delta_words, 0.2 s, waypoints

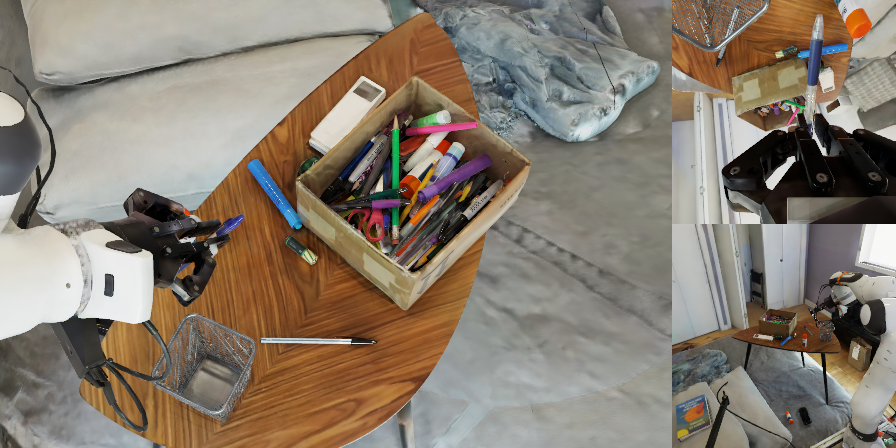R -134 889 438, 56 66 50, -52 -19 84, 11. Camera 1106, 0 89 45, 100 0 0

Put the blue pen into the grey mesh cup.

R left 5 up 12 near 28 tipaway 3 ccw 12 tipright 8 close 11
